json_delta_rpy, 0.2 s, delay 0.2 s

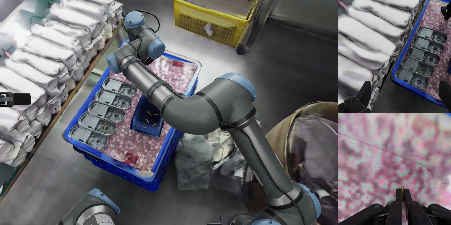R 775 69 9, 0 0 -100, 1 -100 0, 6. L 374 367 438, 48 1 -87, 0 -100 -1, 88. Camera 66 -24 979, 42 -3 -91, -5 -100 1

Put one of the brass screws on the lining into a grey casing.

{"right": {"position": {"x": -6.0, "y": 2.0, "z": 23.0}, "rotation": {"roll": 0.0, "pitch": -0.1, "yaw": -0.1}, "grip": 0.00}}
